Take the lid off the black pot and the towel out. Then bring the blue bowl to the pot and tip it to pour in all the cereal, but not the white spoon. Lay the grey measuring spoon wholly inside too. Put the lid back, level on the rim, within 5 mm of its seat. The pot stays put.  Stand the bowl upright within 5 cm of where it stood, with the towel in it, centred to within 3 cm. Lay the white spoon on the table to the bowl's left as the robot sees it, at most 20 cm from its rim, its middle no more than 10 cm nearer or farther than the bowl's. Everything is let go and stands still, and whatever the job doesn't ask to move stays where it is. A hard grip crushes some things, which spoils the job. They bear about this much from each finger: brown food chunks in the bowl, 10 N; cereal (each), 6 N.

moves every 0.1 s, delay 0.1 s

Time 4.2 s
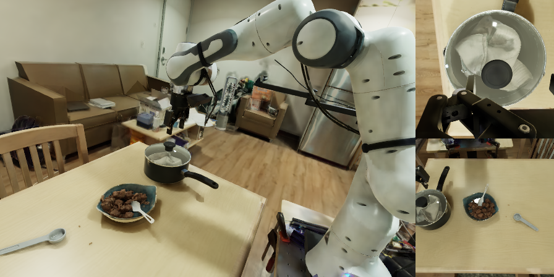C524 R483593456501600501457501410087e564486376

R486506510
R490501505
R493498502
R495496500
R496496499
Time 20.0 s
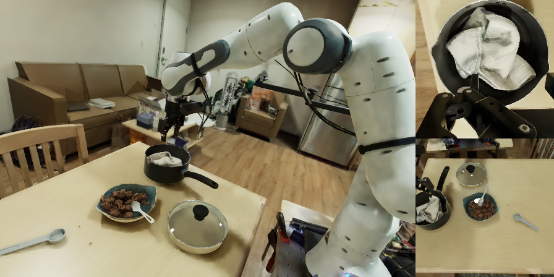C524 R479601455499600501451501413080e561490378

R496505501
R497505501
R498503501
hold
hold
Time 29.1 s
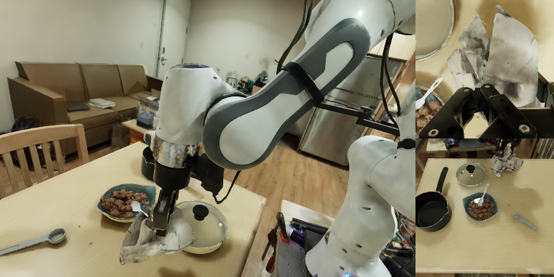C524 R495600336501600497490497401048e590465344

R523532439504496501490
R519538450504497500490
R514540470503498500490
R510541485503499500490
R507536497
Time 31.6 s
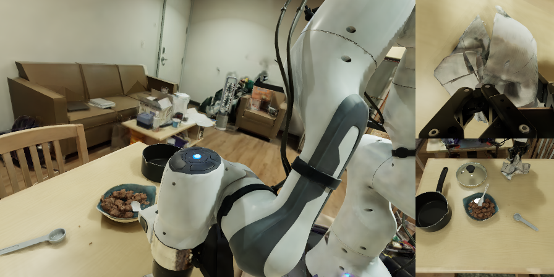C524 R502625313500600500496500400048e573473338

hold
hold
hold
R500501499500500500532
R499501499500500500532
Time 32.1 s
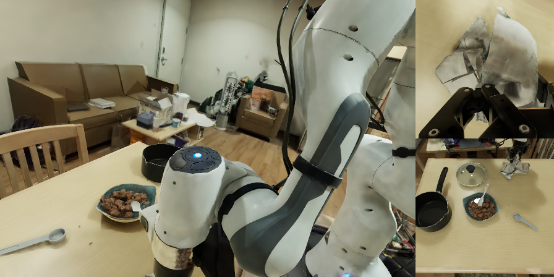C524 R502625313501600500496500400048e573473338

R499501499500500500532
R499501499500500500525
R499501499500500500516
R499501499500500500508
hold
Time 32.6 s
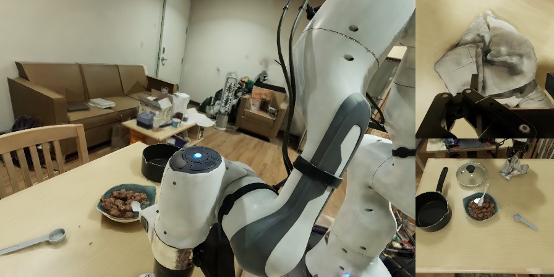C524 R502625313501600500496500400080e574472338

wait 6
R499488500
R499474500
R499463501
R500455502499501500500
R497457515498505499500
R493462527498507497500
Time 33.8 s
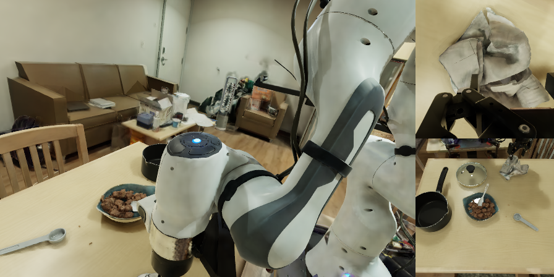C524 R501617313501600502495502400080e578470338

R485472548497512495500
R478481563497516493500
R472492574495522491500
R469499578494525489500
R466508577492527488500
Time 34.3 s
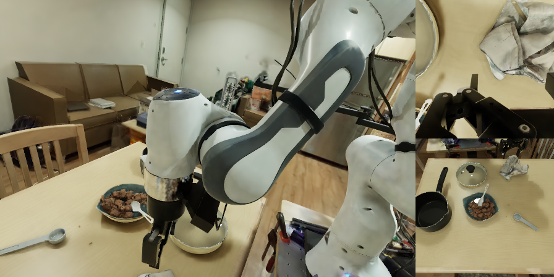C524 R495608334507600501474503403080e582469343

R463515575491528488500
R461521572491527489500
R460525569490526490500
R463526559491522492500
R466525549491518494500
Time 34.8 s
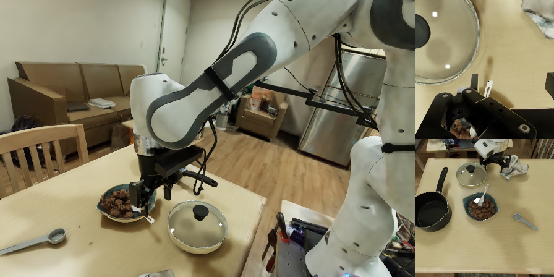C524 R485610365519598490443503418080e569475352

R472523535493513496500
R477521524494509498500
R482519513494506499500
R487517507495505499500
R490512501495504500500
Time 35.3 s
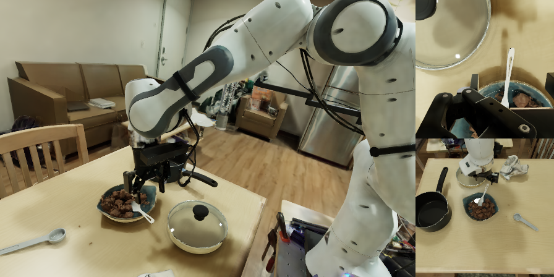C524 R479617379522596484432503427080e559485359

R493508499496503500500
R494504497496502501500
R495502496496502501500
R496502496496502501500
R497502496496502501500
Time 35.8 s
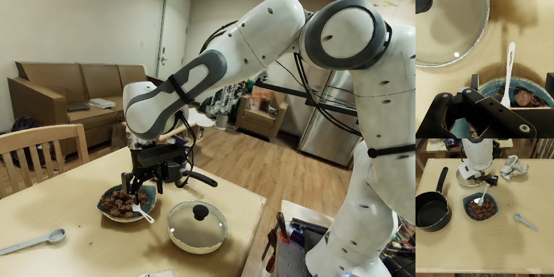C524 R477619380522596483431503428080e556487360

R498503498497501501500
R498503499
R499502500
hold
hold
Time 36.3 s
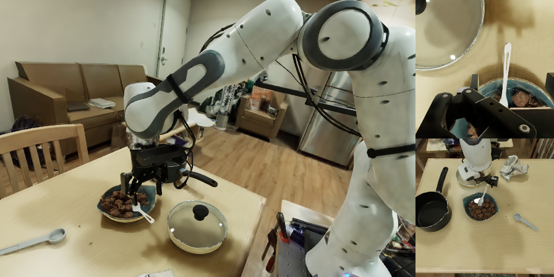C524 R477620379521596480429501429080e556487361

hold
hold
hold
R502511496500501500460
R504522493500503500460
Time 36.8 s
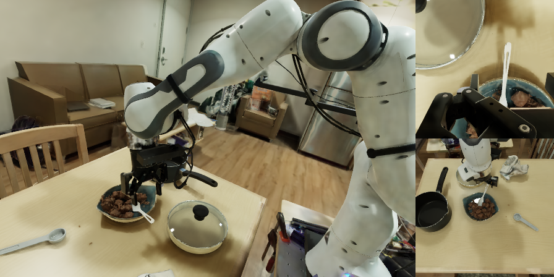C524 R477620379521596479430500429079e556488361

R506530492500503500463
R507534492500503500472
R506530494501503501481
R505525495501502501491
R504519496
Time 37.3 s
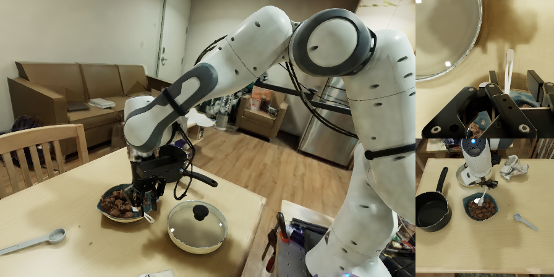C524 R478629376522595477429500430040e553491362

R503515497
R502509498
R502506499
R502503499
R501502499
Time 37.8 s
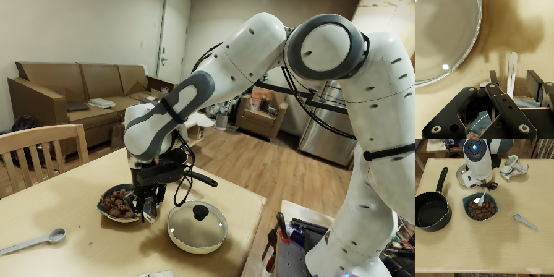C524 R479633376522595477428500430040e551493362

R501502499
R502502499
R502501499
R502500499
R502498500
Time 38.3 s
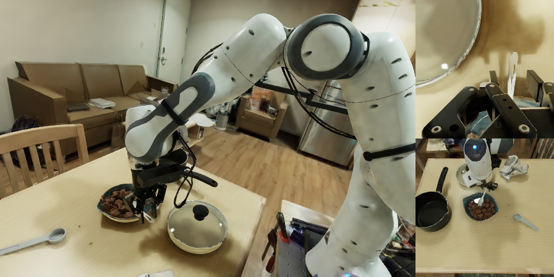C524 R479634376521595478428500430040e551493362

R501497500
R501496499
R501496499
R501496499
R501498499
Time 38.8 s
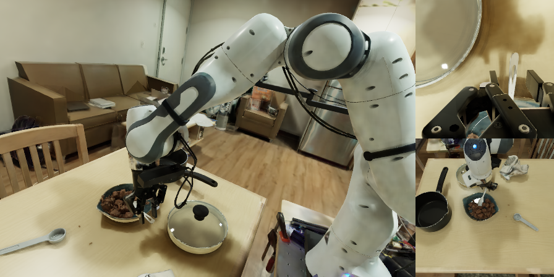C524 R479634376520595478428499431040e551493362

hold
hold
hold
hold
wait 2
R499500501500500500460
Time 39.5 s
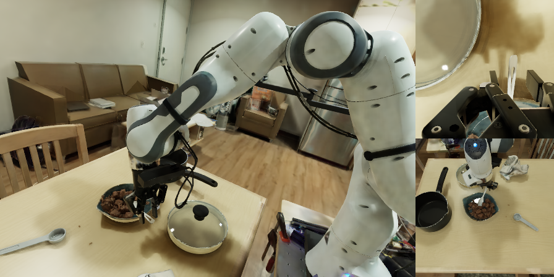C524 R480634375520595478428500431040e552492361

R499500501500500500460
R499500501500500500463
R499500501500500500472
R499500501500500500481
R499500501500500500490
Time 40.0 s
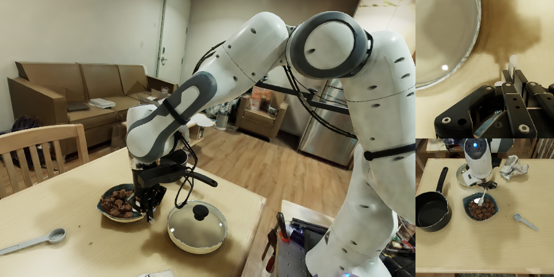C524 R480634375520595478428500431010e552492361

R499500501500500500490
R499500501500500500490
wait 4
R502488498
R504477496
R507465493
R511457490500499499490
R508459483502495500490
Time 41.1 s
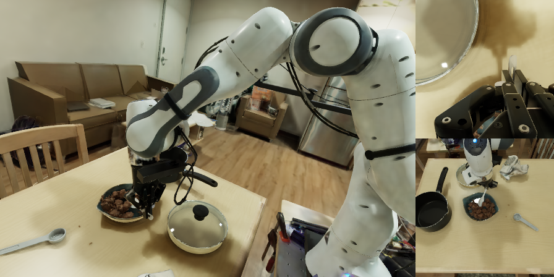C524 R478629375519596478428499431010e554490360

R504465476503491501490
R493478464505481503490
R484489454507473505490
R474502448508464507490
R466511447508458510490
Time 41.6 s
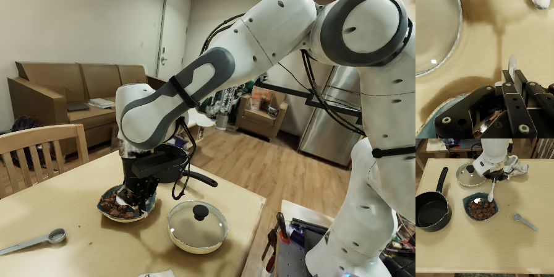C524 R474618363518597484440498420010e558485355

R462521452507456512490
R459529457505457513490
R463535467504462511490
R466538474502467509490
R472537482502474507490
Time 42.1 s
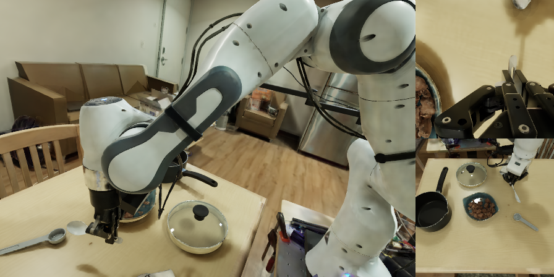C524 R462624344507600498484499401010e553488347

R477536487501478506490
R482533493501483505490
R487530496501486504490
R490526499501490503490
R492523499501493502490
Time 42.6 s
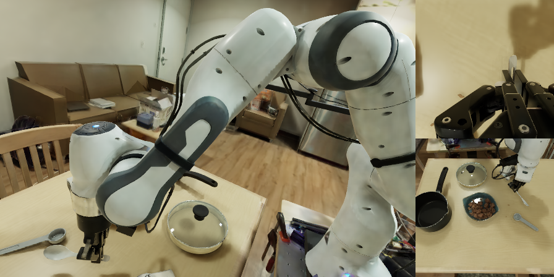C524 R457634339502600499503499400010e548495346

R493520500501494501490
R494518500501495501490
R494516500501496501490
R495514500501496501490
R495511500501496501490
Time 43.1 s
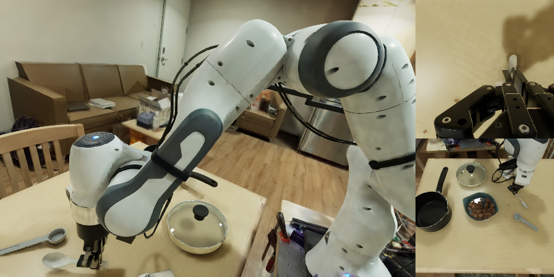C524 R456640339501600499506499400010e545498346

R495509500501496501490
R495507501501496501490
R495506501501496501490
R495506501501496501490
R496506501501496501490
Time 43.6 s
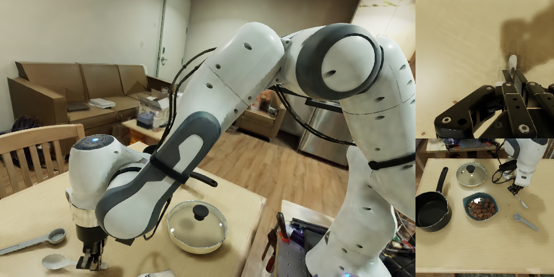C524 R456641339501600499506499400010e544499346

R497506501500497501490
R498505500
R498502500
hold
hold
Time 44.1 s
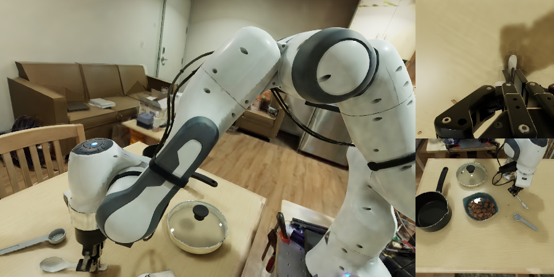C524 R455642339500600500509500400010e544501346

hold
hold
R502499500
R502499499
R502499499
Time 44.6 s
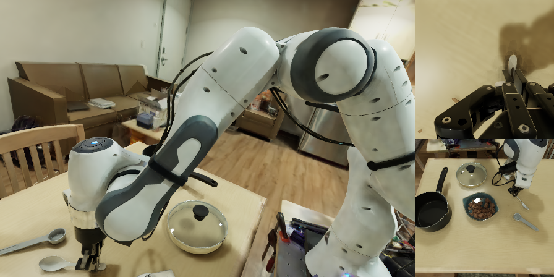C524 R454642339500600499509499400009e544501347

R502499500
R502499500
R502499500
R502499500
R502499500
R502499500
R502499500
R502499500
R502499500
R502499500501500499522
R502499500501500499522
R501486500501500500522
R501473501501500500513
R504464505501512500505
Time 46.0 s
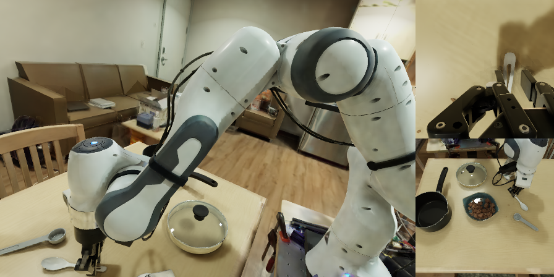C524 R454641339500600500509500400030e544500347

R509459509500523499500
R515464515500534499500
R519470519499541499500
R521479520499545499500
R522484519499547499500
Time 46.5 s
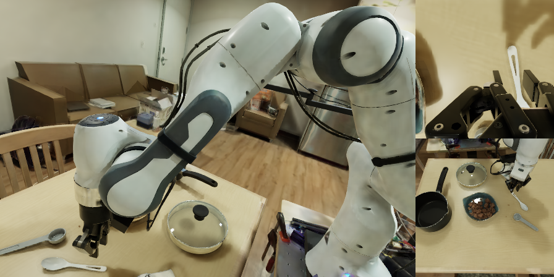C524 R456630344500600501479500402032e550492346

R521488518499547500500
R520490517498547500500
R518491516497547502500
R516492517496547504500
R514493517496547507500
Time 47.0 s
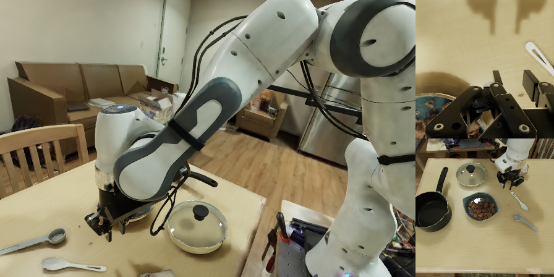C524 R463626352501600500429500429032e554487345

R514493518495547509500
R515494518496547511500
R516494518496547512500
R517494520497546513500
R517494521498546514500
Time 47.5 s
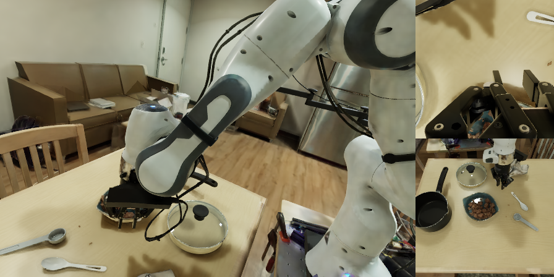C524 R468625360489599498403489479032e559483345

R518494523500544515500
R519494525501542517500
R521495528502533519500
R522496532504525520500
R524498537505516520500
